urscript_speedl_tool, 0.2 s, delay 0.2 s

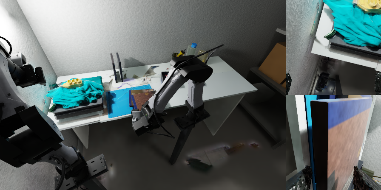R 23 625 504, -18 50 85, -15 -87 48, 48. L -434 355 392, -23 88 42, 88 1 48, 94. Camera 669, 0 72 70, 100 0 0

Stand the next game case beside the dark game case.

speedl(in_tool([-0.005, 0.083, -0.037, -0.01, -0.01, -0.06]), a=5) # right
rq_move(178) # right
speedl(in_tool([0.000, 0.000, 0.000, 0.00, 0.00, 0.00]), a=5) # left
rq_move(0) # left
